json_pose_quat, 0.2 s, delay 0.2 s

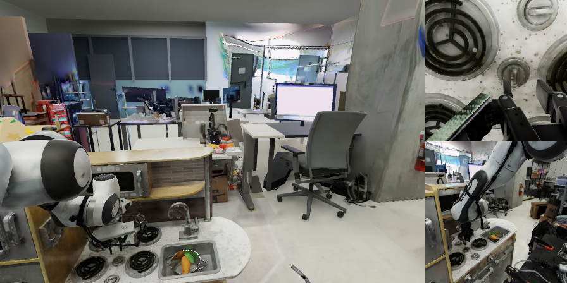R 719 92 74, 8 3 -100, -36 93 0, 30. Camera -30 -242 744, 96 -8 -28, -9 -100 0
{"arm": {"position": [0.719, 0.092, 0.074], "rotation": [0.045, -0.182, 0.982, 0.009], "gripper": 0.030}}

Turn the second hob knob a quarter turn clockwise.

{"arm": {"position": [0.731, 0.093, 0.043], "rotation": [0.047, -0.190, 0.981, 0.010]}}
